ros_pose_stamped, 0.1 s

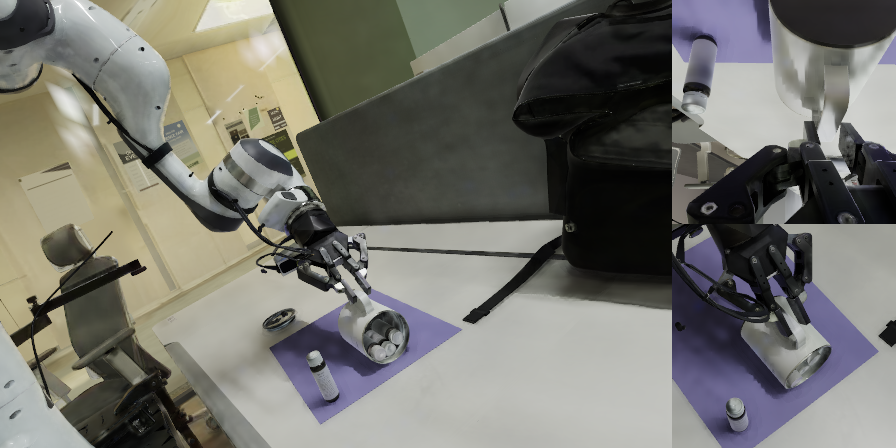R 483 -131 118, -15 -72 -68, 98 -20 0, 24. Camera 174 -697 364, 48 85 -20, 76 -52 -38
pose: {position: {x: 0.4829, y: -0.1311, z: 0.1176}, orientation: {x: 0.711, y: 0.579, z: -0.309, w: 0.252}}
gripper: {position: 0.0235}

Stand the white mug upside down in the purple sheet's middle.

pose: {position: {x: 0.4834, y: -0.1416, z: 0.1066}, orientation: {x: 0.668, y: 0.550, z: -0.388, w: 0.319}}
gripper: {position: 0.0243}
